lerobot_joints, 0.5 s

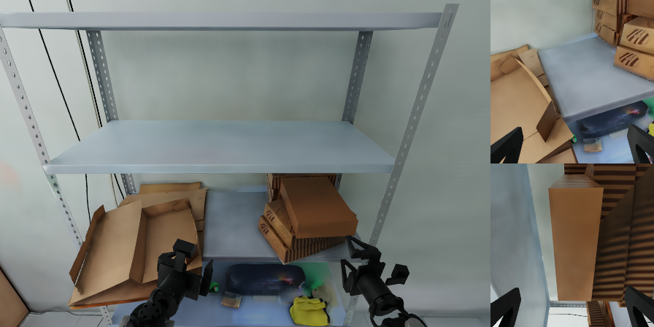R joints 6 -21 8 112 -110 5 -12, 618 -216 147, 98 17 1, 1 1 -100, 87. L joints -6 7 -1 -119 -5 35 15, 595 195 143, 95 -21 -25, -25 -96 -14, 88. Torso joints -39. Base. Head 0 28. Camera 147 61 664, 88 0 -47, 0 -100 0
{"right_j1.pos": 5.7, "right_j2.pos": -21.4, "right_j3.pos": 7.9, "right_j4.pos": 112.2, "right_j5.pos": -109.9, "right_j6.pos": 4.8, "right_j7.pos": -11.6, "right_grip.pos": 97, "left_j1.pos": -6.3, "left_j2.pos": 7.4, "left_j3.pos": -0.7, "left_j4.pos": -118.8, "left_j5.pos": -5.0, "left_j6.pos": 34.6, "left_j7.pos": 15.3, "left_grip.pos": 98, "t1.pos": -38.8, "forward.pos": 0.0, "left.pos": 0.0, "turn_left.pos": 0.0, "pan.pos": 0.0, "tilt.pos": 27.9}

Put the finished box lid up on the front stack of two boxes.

{"right_j1.pos": 5.9, "right_j2.pos": -21.5, "right_j3.pos": 7.8, "right_j4.pos": 112.4, "right_j5.pos": -109.9, "right_j6.pos": 5.0, "right_j7.pos": -11.6, "right_grip.pos": 98, "left_j1.pos": -6.3, "left_j2.pos": 7.4, "left_j3.pos": -0.7, "left_j4.pos": -118.8, "left_j5.pos": -5.0, "left_j6.pos": 34.6, "left_j7.pos": 15.3, "left_grip.pos": 97, "t1.pos": -38.8, "forward.pos": 0.0, "left.pos": 0.0, "turn_left.pos": 0.0, "pan.pos": 0.0, "tilt.pos": 27.8}
